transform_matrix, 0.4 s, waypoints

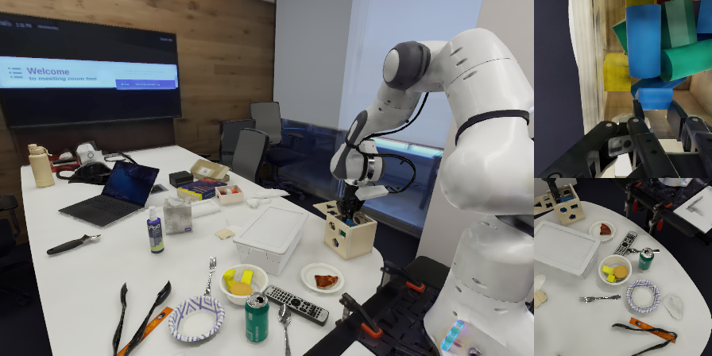R 504 -363 119, 9 -2 -100, 26 97 0, 29. Camera -35 572 662, 70 -62 -34, -66 -75 2
matrix: -0.961 0.261 0.087 0.504 0.260 0.965 -0.020 -0.363 -0.089 0.003 -0.996 0.119; gripper: 0.029

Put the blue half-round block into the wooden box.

matrix: -0.961 0.261 0.087 0.504 0.260 0.965 -0.020 -0.363 -0.090 0.003 -0.996 0.119; gripper: 0.044
